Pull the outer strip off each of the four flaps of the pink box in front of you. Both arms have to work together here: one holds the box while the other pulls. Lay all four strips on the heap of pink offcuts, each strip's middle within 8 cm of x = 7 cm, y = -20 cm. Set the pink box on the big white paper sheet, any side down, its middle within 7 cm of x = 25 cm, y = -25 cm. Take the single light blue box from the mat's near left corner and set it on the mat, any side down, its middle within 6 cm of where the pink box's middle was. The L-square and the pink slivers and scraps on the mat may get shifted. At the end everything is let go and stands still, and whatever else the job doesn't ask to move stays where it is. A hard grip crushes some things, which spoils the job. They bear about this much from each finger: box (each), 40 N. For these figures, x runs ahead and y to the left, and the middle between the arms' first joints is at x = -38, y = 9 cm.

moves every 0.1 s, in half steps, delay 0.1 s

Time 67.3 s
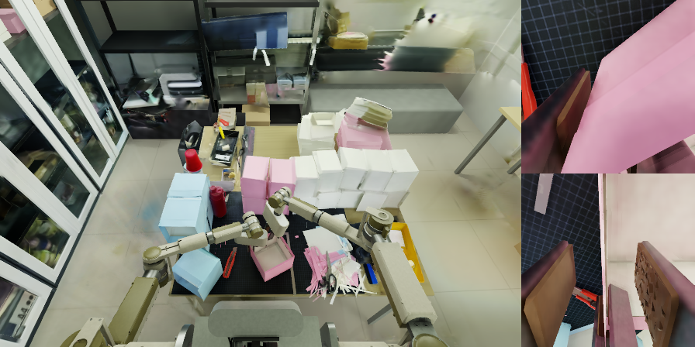C550 R509798400477597488546500411034 L489810389501600499599498486016

hold
hold
hold
R500500500498500499466
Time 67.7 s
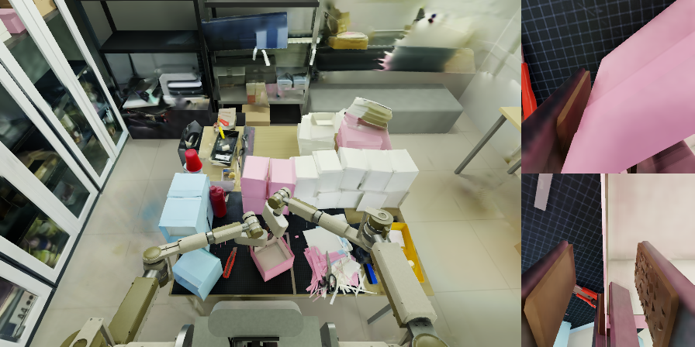C550 R508798400477597488546500411034 L489810389501600499599498486016

R499500502500500500466
R499500502500500500486
hold
hold
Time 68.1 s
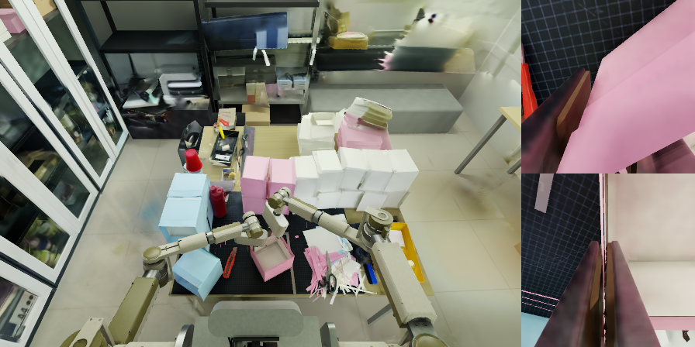C550 R508799400477597488546500411001 L489810389501600500599499486016

hold
R498496504
R495490506
R495486509506500488500
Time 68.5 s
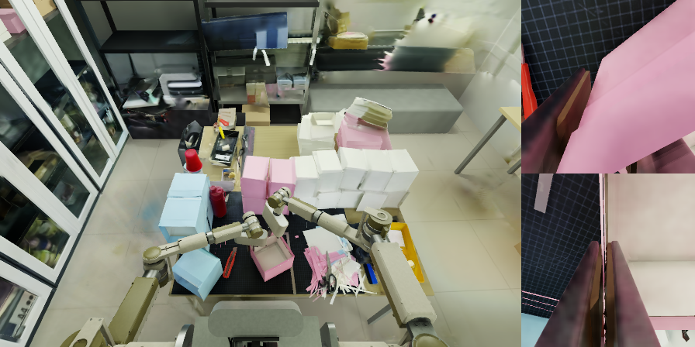C550 R508798400477597488546500411001 L489810389501600500599499485016

R499482511513500475500
R506484510511498479500
R515486510508498484500
R522488514507500486500
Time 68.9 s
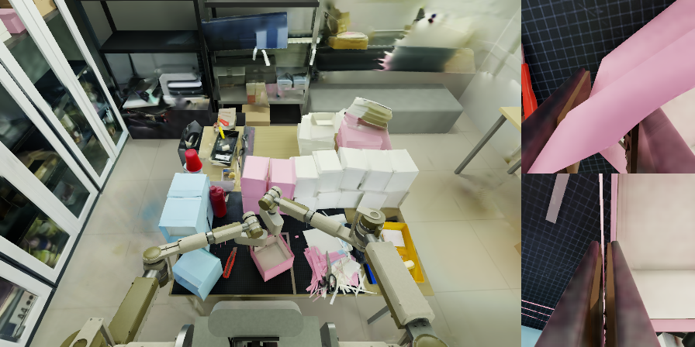C550 R509795402491599494547499412001 L489810389501600500599499485016

R522488514509500487500
R520488510506500488500
R539474520508498484500
R559458533512498477500
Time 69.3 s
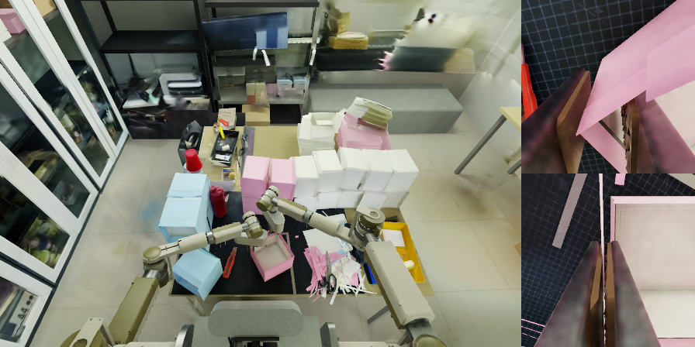C550 R515792405501600500547499412001 L489810389501600500599499485016

R568444530503490486500
R569438524490480497500
R571440514485474499500
R567446501482470500500
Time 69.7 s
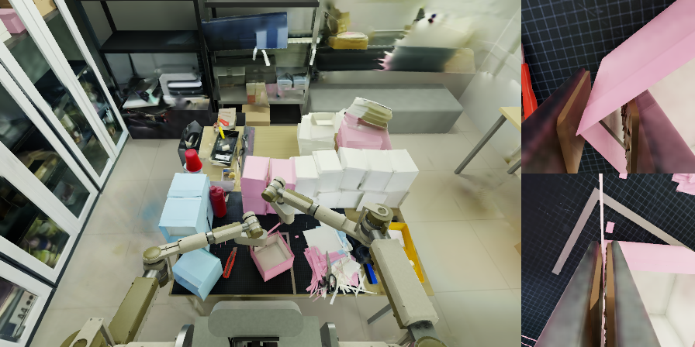C550 R529781410510600500557494418001 L489810389501600500599499485016

R563450483480468499500
R564452472480470499500
R535472484488484501500
R510492498
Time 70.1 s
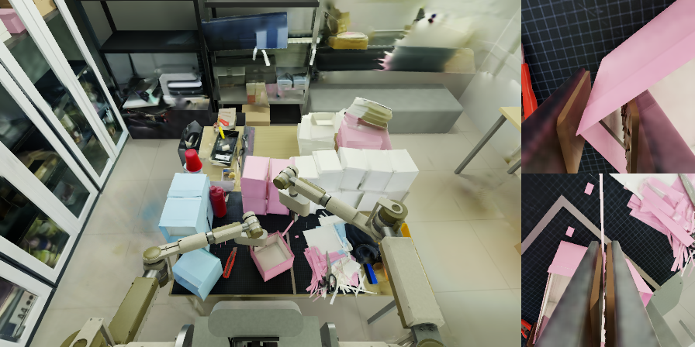C550 R542771407512599488573483433001 L489810389501600500599499485016

R500500500
hold
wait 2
R521530490498494499500
R574608462489480499500
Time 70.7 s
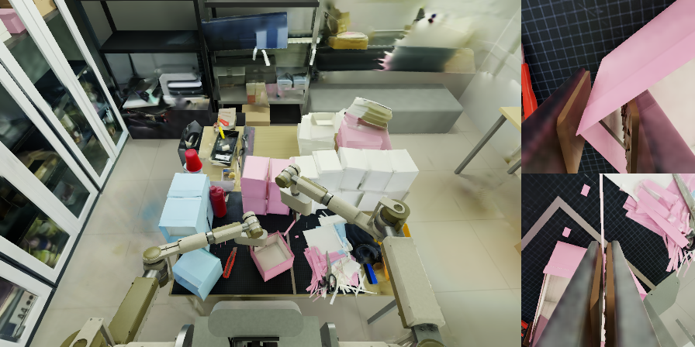C550 R543772406512599488574483435001 L489810389501600500599499485016

R631688417479466498500
R657720374474460498500
R645696359475464501500
R599626391482476500500
